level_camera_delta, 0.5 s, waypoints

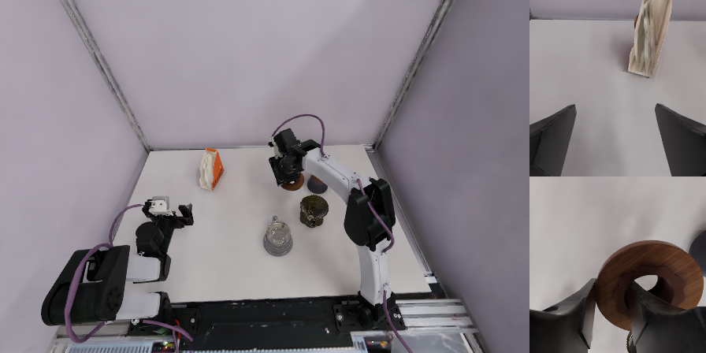R 62 678 554, -22 86 46, 92 2 40, 32. L -321 696 454, 1 4 100, 100 -3 -1, 86. Camera 808, -1 76 65, 100 1 0

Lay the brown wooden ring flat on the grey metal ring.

R470400430493499495480 L500500500500500500500
